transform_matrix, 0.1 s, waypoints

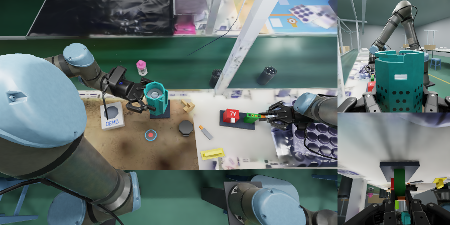R 354 -420 75, 13 85 -50, -99 15 -1, 22. L 355 50 234, -37 -93 0, -93 37 0, 69. Camera 72 7 749, 41 1 -91, 0 -100 -1
right matrix: -0.068 -0.989 0.130 0.354 -0.499 0.147 0.854 -0.420 -0.864 -0.007 -0.504 0.075; gripper: 0.022
left matrix: 0.004 -0.930 -0.368 0.355 0.003 0.368 -0.930 0.050 1.000 0.003 0.004 0.234; gripper: 0.069

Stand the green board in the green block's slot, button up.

right matrix: -0.068 -0.989 0.133 0.354 -0.491 0.149 0.858 -0.420 -0.868 -0.007 -0.496 0.083; gripper: 0.000
left matrix: 0.006 -0.928 -0.372 0.355 -0.008 0.372 -0.928 0.051 1.000 0.009 -0.005 0.234; gripper: 0.029
